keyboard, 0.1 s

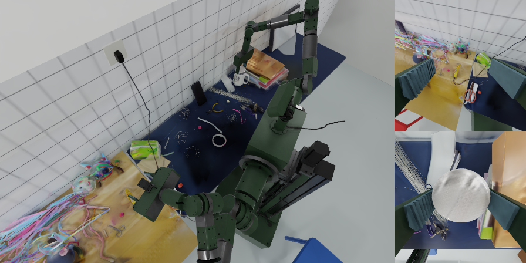R 307 1028 1164, 0 100 0, 72 0 69, 70. L -201 717 224, -67 64 38, 47 -3 88, 86. Camera 1162, 0 85 53, 100 0 0

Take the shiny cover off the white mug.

R> d1 r11 s3 x40
